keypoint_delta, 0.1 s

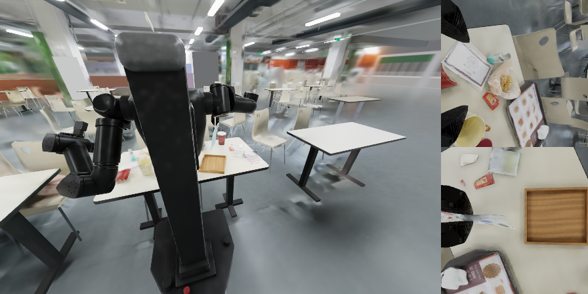R -45 432 1150, -1 100 0, -99 -1 12, 9. L -717 466 788, 10 58 81, 99 2 -14, 92. Camera 708, 0 49 87, 100 0 0

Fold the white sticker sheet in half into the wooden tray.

R506500494492499501509499499
